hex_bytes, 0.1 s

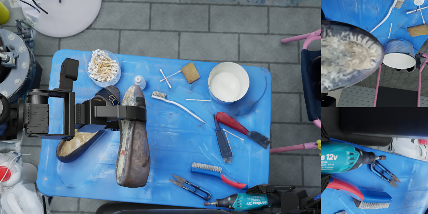R 243 1065 -68, -73 68 8, -6 -17 98, 45. L -48 900 126, 87 50 0, 50 -86 11, 79. Camera 1089, 0 98 17, 100 0 0

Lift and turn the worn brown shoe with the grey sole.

8198067D580181A8161D9800800800800800800999
